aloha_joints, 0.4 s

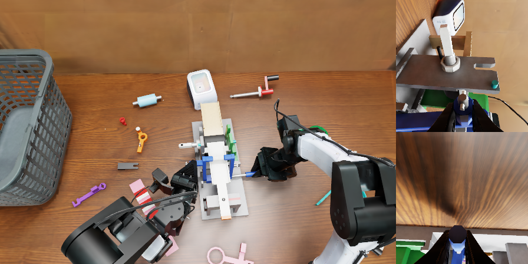R joints 4 110 64 -45 -30 87, 323 -143 33, -2 49 -87, -100 -9 -3, 14. L joints -41 102 13 82 -22 -96, 314 53 125, 94 -33 -13, 14 1 99, 16. Camera 20 36 866, 48 0 -88, -2 -100 -1
[-0.720, 1.788, 0.220, 1.426, -0.389, -1.680, 0.16, 0.074, 1.926, 1.125, -0.779, -0.523, 1.525, 0.15]

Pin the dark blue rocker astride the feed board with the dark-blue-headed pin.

[-0.720, 1.788, 0.220, 1.426, -0.389, -1.679, 0.00, 0.099, 1.937, 1.118, -0.760, -0.477, 1.571, 0.00]
